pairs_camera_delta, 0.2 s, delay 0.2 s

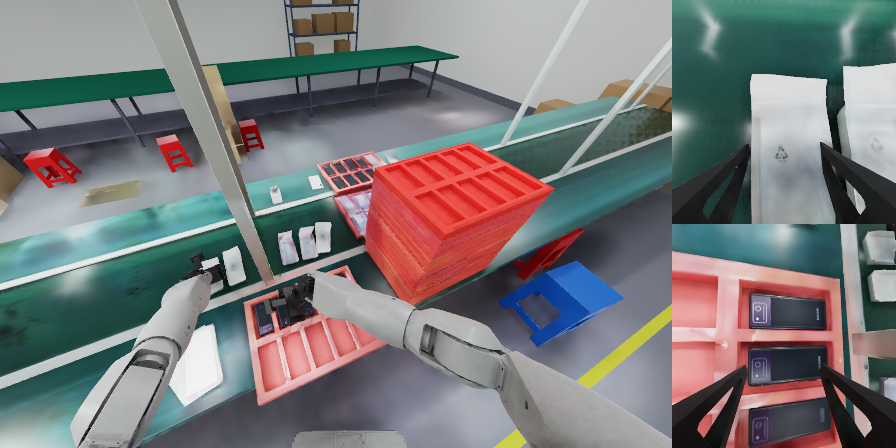R -189 317 836, -53 60 60, -37 -80 47, 86. L -550 229 988, -31 14 94, 87 -35 34, 79. Base. Camera 883, 0 -69 -72

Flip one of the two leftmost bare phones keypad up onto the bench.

R: position x=-1 y=+2 z=-2 rotation rx=-0.1 ry=-0.1 rz=-0.2 grip=+1 | L: position x=+0 y=-14 z=+0 rotation rx=+1.1 ry=-0.2 rz=+0.5 grip=+1 | base forward=+0 left=+0 turn_left=+0.0
